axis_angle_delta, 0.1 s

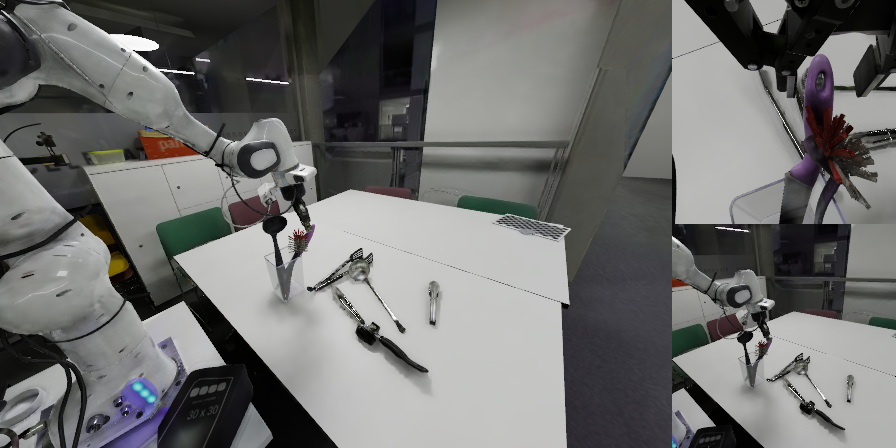R 527 -33 276, 21 -5 -98, -41 -91 -5, 49. Camera 107 -589 586, 65 64 -41, 68 -73 -6

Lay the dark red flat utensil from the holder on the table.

position: 0.8 -0.1 -2.6; rotation: 0.71 0.37 0.60 0.9; gripper: 5.0
